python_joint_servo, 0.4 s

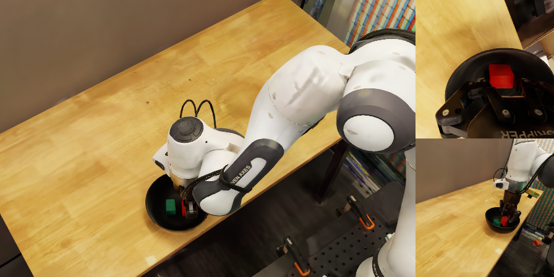R joints 17 22 17 -134 -14 155 -20, 418 299 35, -1 0 -100, -91 42 1, 40. Camera -84 556 1181, 48 -29 -83, -52 -86 0
arm.servo_j([0.289, 0.390, 0.300, -2.336, -0.246, 2.704, -0.350])
arm.gripper.move(0.040)

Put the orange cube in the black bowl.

arm.servo_j([0.302, 0.421, 0.292, -2.301, -0.262, 2.703, -0.319])
arm.gripper.move(0.001)
